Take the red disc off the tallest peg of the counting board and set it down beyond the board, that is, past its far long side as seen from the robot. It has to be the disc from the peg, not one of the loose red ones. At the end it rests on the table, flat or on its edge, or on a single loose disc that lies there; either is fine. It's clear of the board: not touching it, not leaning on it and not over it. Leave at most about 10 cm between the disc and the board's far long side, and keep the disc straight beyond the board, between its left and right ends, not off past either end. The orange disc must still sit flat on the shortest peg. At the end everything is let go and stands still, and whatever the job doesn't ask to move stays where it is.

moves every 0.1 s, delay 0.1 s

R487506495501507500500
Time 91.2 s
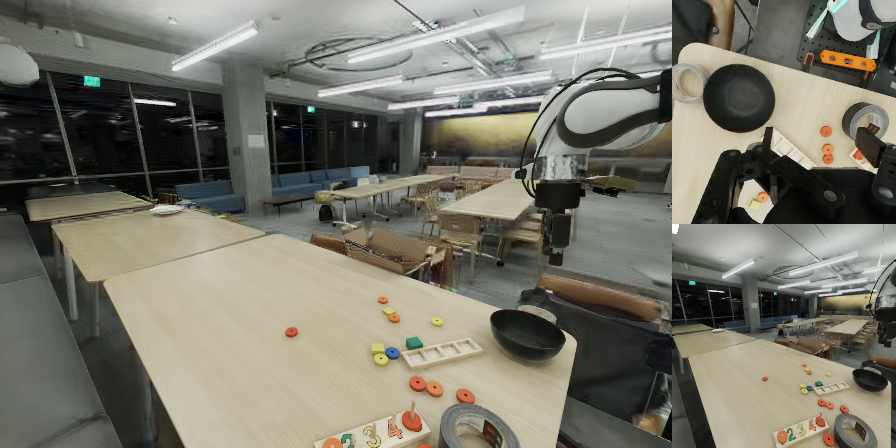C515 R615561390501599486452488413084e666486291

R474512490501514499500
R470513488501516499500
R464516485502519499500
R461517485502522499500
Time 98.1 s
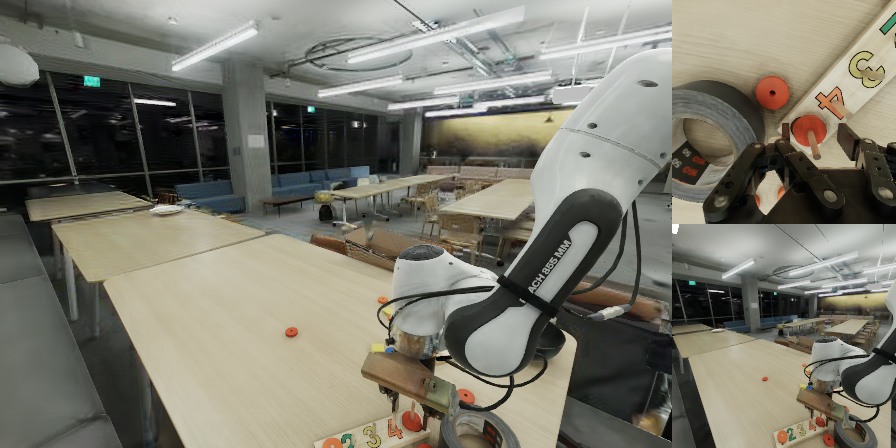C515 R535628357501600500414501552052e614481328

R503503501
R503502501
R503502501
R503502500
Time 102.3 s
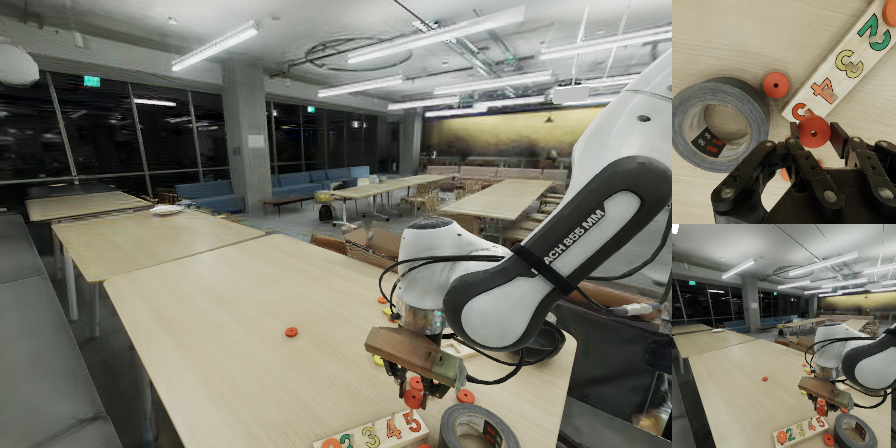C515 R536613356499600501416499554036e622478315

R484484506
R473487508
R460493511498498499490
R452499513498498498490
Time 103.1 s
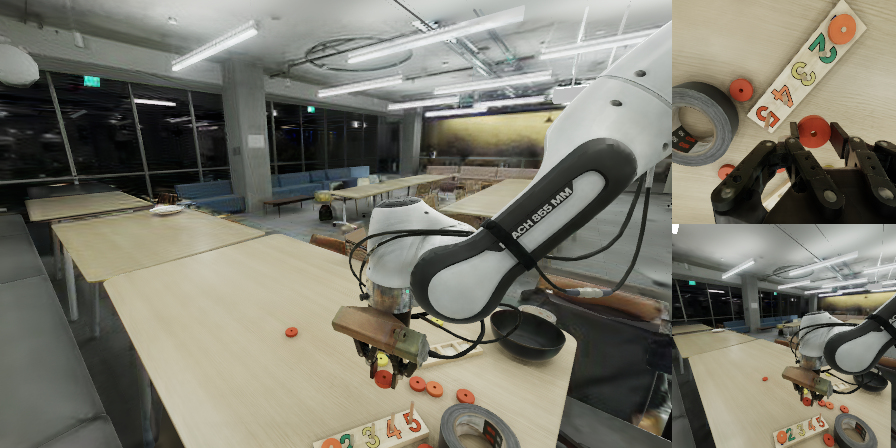C515 R521607361498600503414497551036e617480322

R451528512497501497490
R453534513497501497490
R458537514497501497490
R467541513498501497490
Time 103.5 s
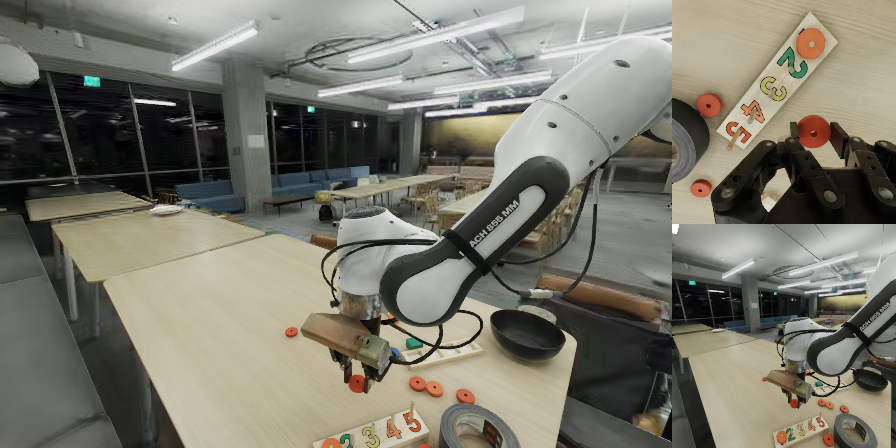C515 R507614362498600501414498551036e606485334

R475540511498501498490
R481538510
R484533509
R485528508
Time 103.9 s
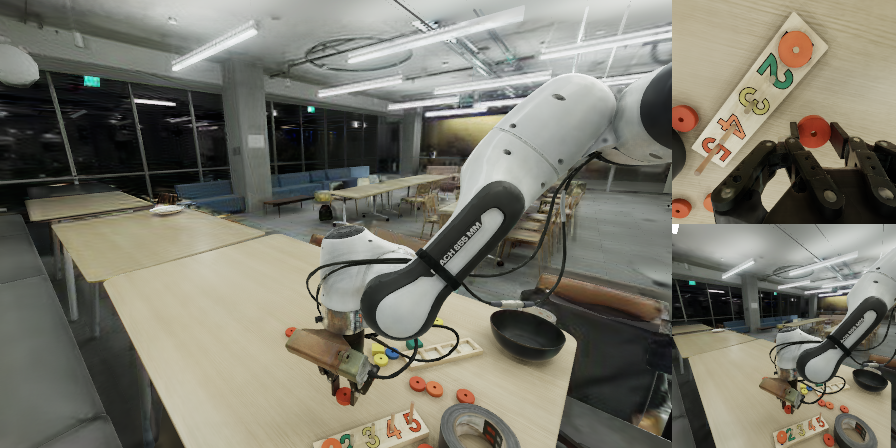C515 R503622364500600500414500551036e600490341

R487524507
R488520507
R490519507
R491518507
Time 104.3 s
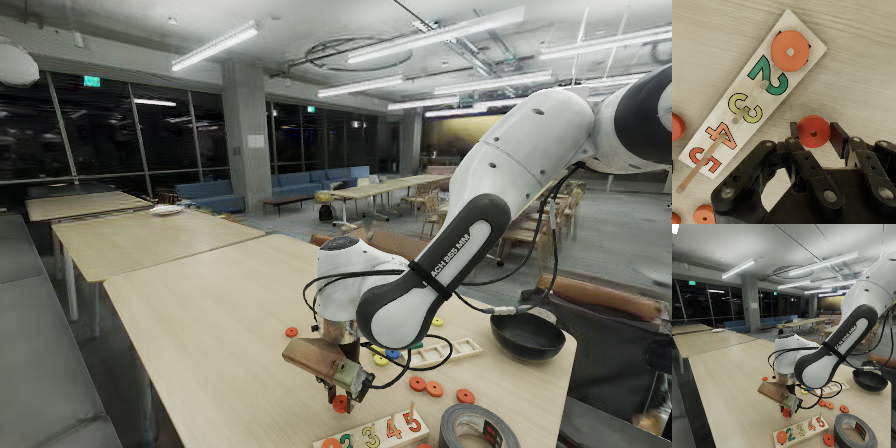C515 R501626364500600499414501551036e597493343

R492519507
R493520507
R493518506
R493515506
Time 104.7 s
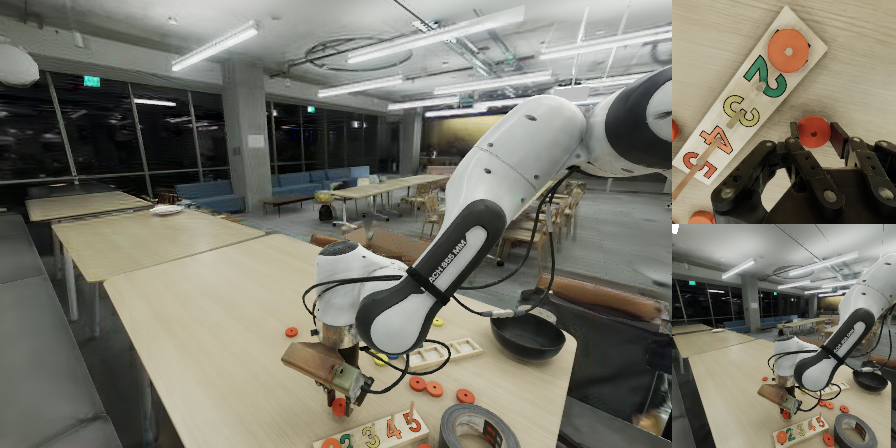C515 R501629364500600499414500551036e595494344

R493512506
R493510506
R493510507
R494510505
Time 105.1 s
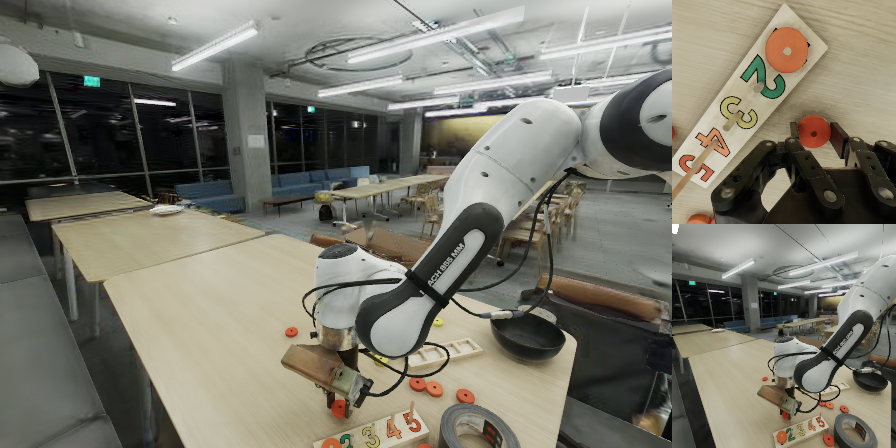C515 R501630365500600500414500551036e594495345

R496508503
R497505502
R499501501
hold
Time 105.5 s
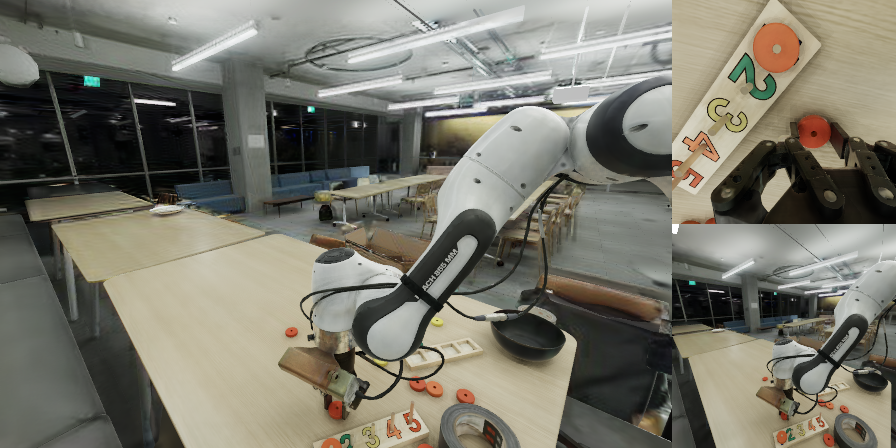C515 R499632366500600500414500552036e593497346

R502500499
R502500499
R502500499
R502500499
R502500499
R502500499
R502500499
R502500499
R502500499500500499522
R502500499500500499522
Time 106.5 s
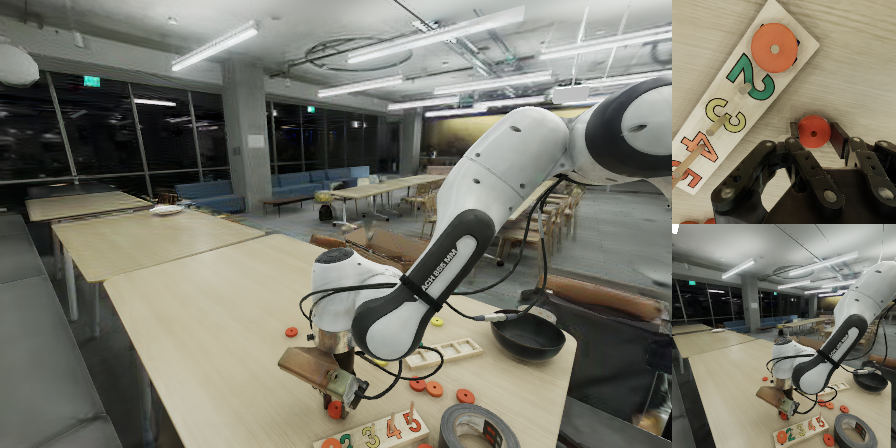C515 R499632366500600500414500552036e593497347

R502500499500500499522
R502499499500500499515
R501498501500500500506
R501498501
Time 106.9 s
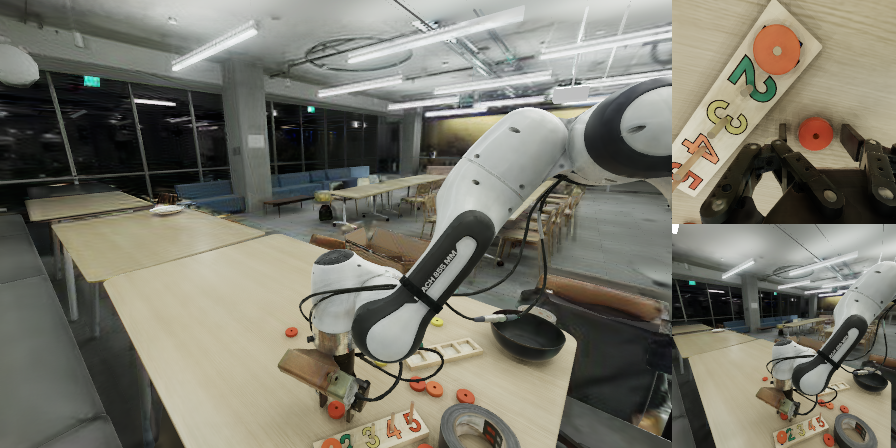C515 R499633365500600499414500551058e593497346

R501497501
R501497501
R501497501
R501497501
R501497501
R501497501
R501477501
R501456500
R501435499
R500421497
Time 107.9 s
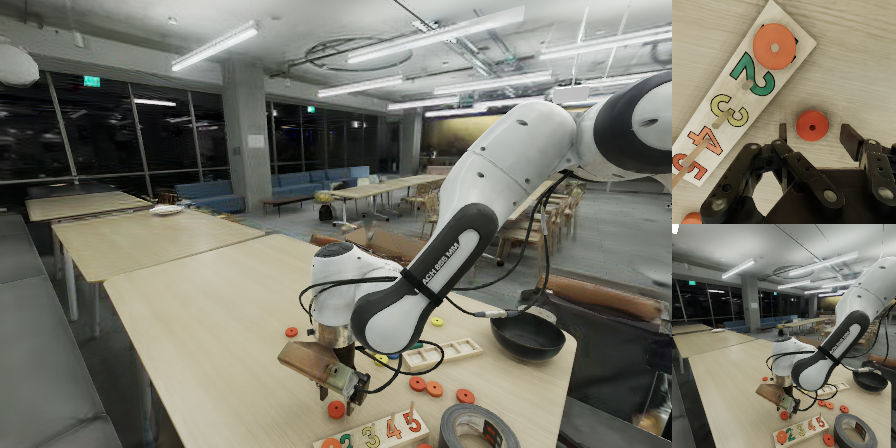C515 R499627366500600500415500553058e595495344

R501439497
R501463497
R501487497
R501502497498498500500
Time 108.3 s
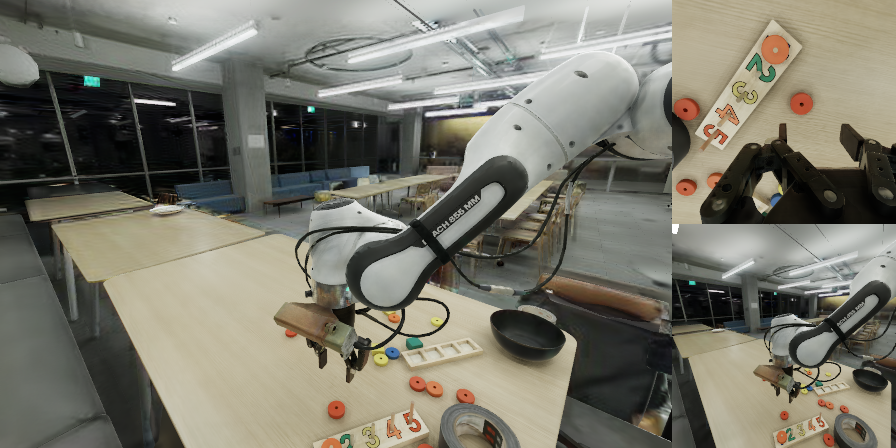C515 R499608366500600502415499553058e602488337

R500507497497498500500
R499507497497498500500
R497505498497498500500
R496503498
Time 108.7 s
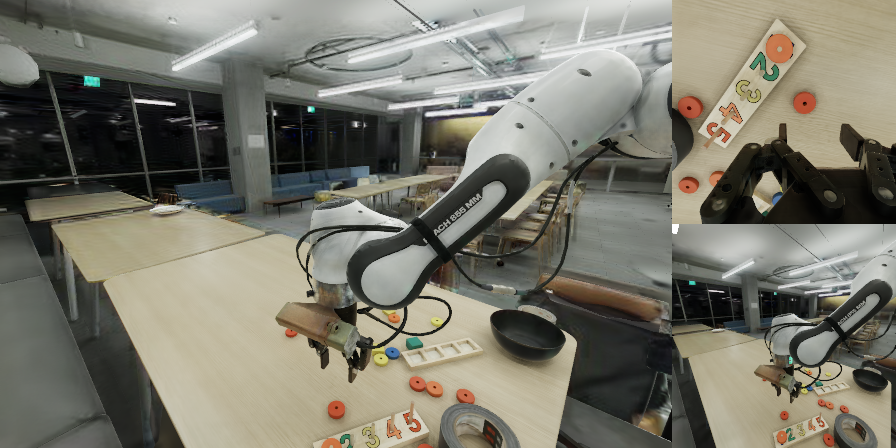C515 R501609366501600501415500553058e602488337

R496501499
R495500499
R495498500
R496498501
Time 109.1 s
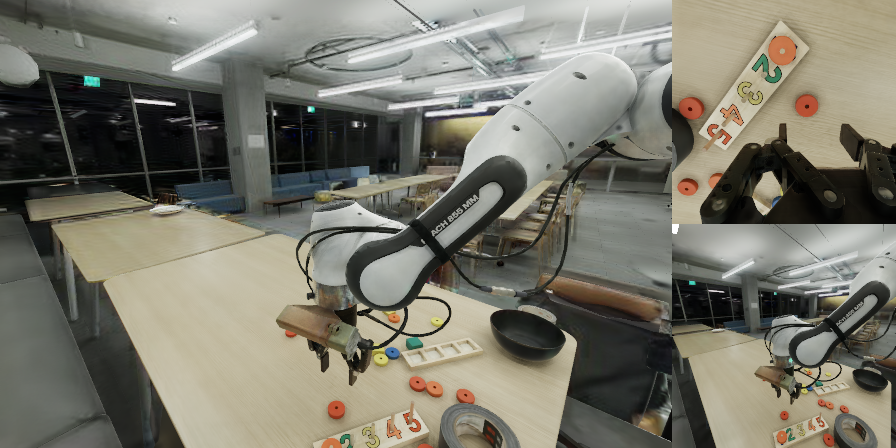C515 R500610365501600500414501552058e602488338

R497499501
hold
hold
hold
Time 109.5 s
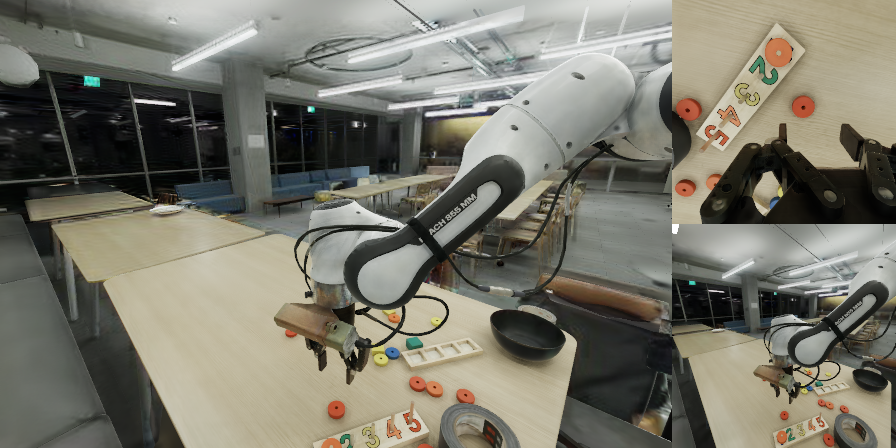C515 R499609365500600499414500552058e602488338

hold
hold
hold
hold
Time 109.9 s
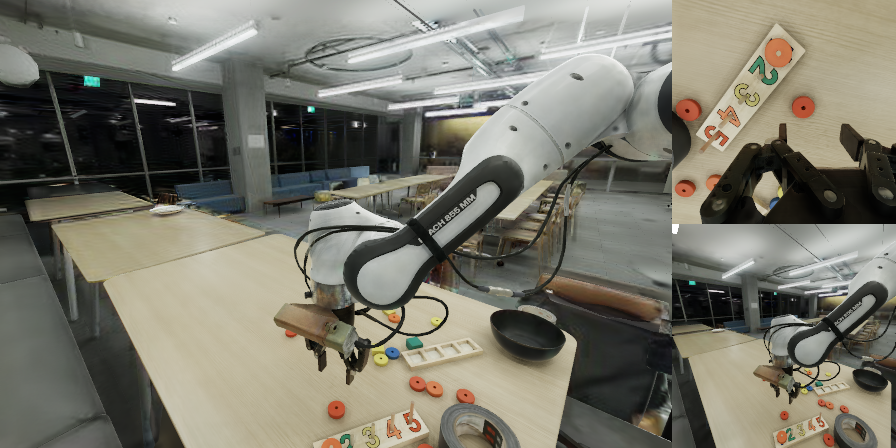C515 R499610365500600499414500552058e601488338

hold
hold
hold
hold
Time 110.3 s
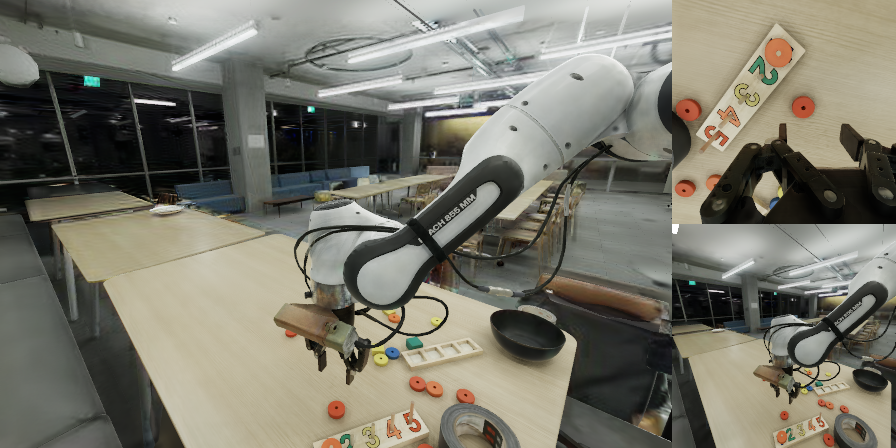C515 R499610365500600499414500552058e601488338

hold
hold
hold
hold
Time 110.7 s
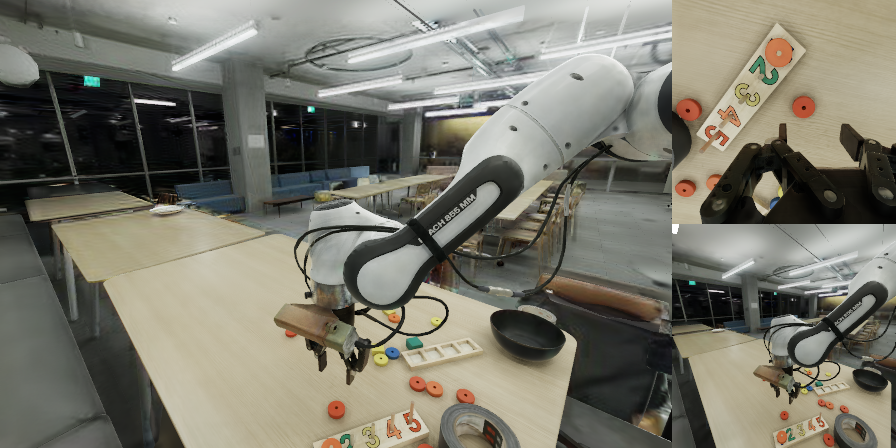C515 R499610365500600499414501552058e601488338

done
